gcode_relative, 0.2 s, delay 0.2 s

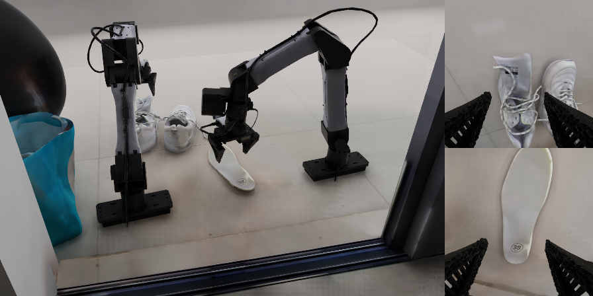R 85 3 72, 9 5 -99, 21 -98 -3, 93. L 483 208 115, 12 -17 -98, -33 -94 12, 84. Camera -857 335 778, 79 -25 -57, -31 -95 0

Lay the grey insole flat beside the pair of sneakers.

T1 G91 G1 X0.0 Y0.6 Z-9.7 A0.0 B0.0 C0.1 S94.0
T2 G91 G1 X-19.8 Y1.8 Z21.3 A-1.3 B-3.2 C0.5 S84.6
